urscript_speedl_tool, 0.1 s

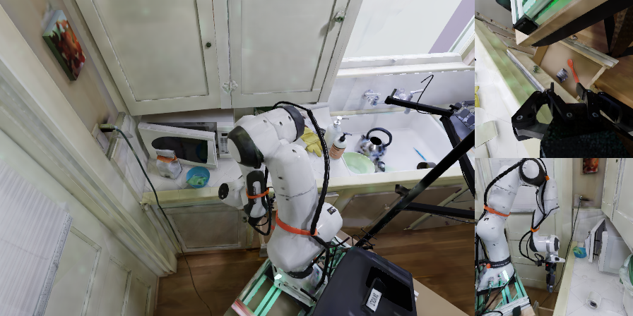R 155 1114 551, 63 77 13, -62 59 -52, 55. Camera 1051, 0 78 63, 100 0 0

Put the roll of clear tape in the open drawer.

speedl(in_tool([0.002, -0.086, -0.083, -0.17, 0.00, -0.05]), a=5)
rq_move(12)
